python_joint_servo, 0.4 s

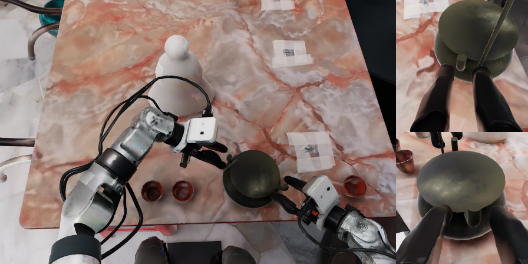R joints 30 -74 4 -16 57 -7 30, 231 -192 420, 65 63 -43, 69 -72 0, 31. L joints -64 21 -49 36 -23 16 -70, 305 -70 420, -18 -78 -60, -98 21 3, 17. Camera 76 -11 1059, 41 -1 -91, -3 -100 0
right.servo_j([0.521, -1.296, 0.067, -0.286, 0.997, -0.120, 0.523])
right.gripper.move(0.031)
left.servo_j([-1.111, 0.366, -0.857, 0.632, -0.407, 0.280, -1.227])
left.gripper.move(0.017)

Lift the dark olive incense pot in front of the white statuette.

right.servo_j([0.521, -1.296, 0.063, -0.271, 1.002, -0.126, 0.539])
right.gripper.move(0.030)
left.servo_j([-1.210, 0.382, -0.917, 0.564, -0.372, 0.394, -1.273])
left.gripper.move(0.016)
